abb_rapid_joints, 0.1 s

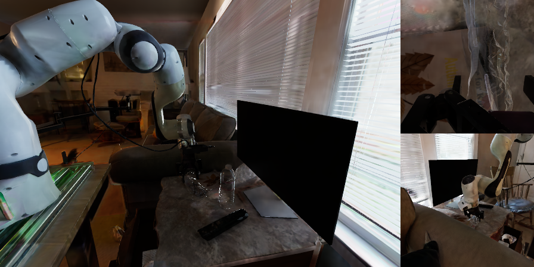R joints 8 60 24 -100 -61 132 -27, 506 252 44, 4 -34 -94, -98 -20 3, 77. Camera 359 -484 509, 25 93 -27, 97 -26 1
MoveAbsJ [8.0,59.6,23.9,-99.6,-61.1,131.7,-27.5], vmax, fine, tool0;
g_MoveTo 77.3;

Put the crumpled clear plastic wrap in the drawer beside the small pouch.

MoveAbsJ [9.1,59.8,22.7,-99.5,-63.0,133.1,-25.4], vmax, fine, tool0;
g_MoveTo 36.1;
